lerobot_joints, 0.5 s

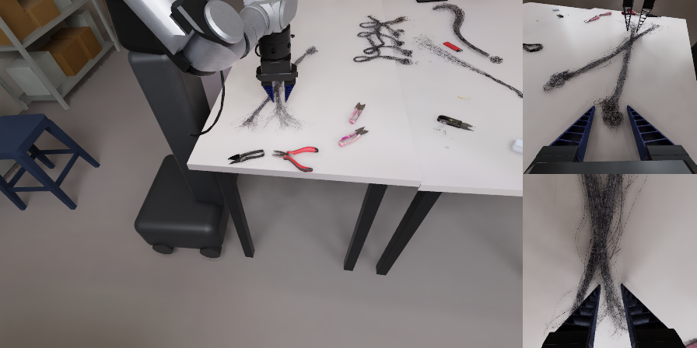R joints -49 -21 63 -94 -43 87 -108, 279 -13 13, 0 10 -99, 100 3 0, 38. L joints -12 67 -60 -55 -5 -62 56, 235 335 9, 33 -78 -53, -92 -39 0, 63. Camera 365 -774 552, -15 63 -76, 99 12 -10
{"right_j1.pos": -48.8, "right_j2.pos": -21.2, "right_j3.pos": 62.9, "right_j4.pos": -93.6, "right_j5.pos": -42.5, "right_j6.pos": 87.0, "right_j7.pos": -108.3, "right_grip.pos": 37, "left_j1.pos": -11.9, "left_j2.pos": 66.5, "left_j3.pos": -60.0, "left_j4.pos": -54.5, "left_j5.pos": -4.9, "left_j6.pos": -61.6, "left_j7.pos": 56.4, "left_grip.pos": 61}

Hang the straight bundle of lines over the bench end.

{"right_j1.pos": -48.9, "right_j2.pos": -21.3, "right_j3.pos": 62.9, "right_j4.pos": -93.5, "right_j5.pos": -42.7, "right_j6.pos": 87.1, "right_j7.pos": -108.2, "right_grip.pos": 0, "left_j1.pos": -11.8, "left_j2.pos": 66.7, "left_j3.pos": -59.9, "left_j4.pos": -54.7, "left_j5.pos": -5.0, "left_j6.pos": -61.5, "left_j7.pos": 56.3, "left_grip.pos": 20}
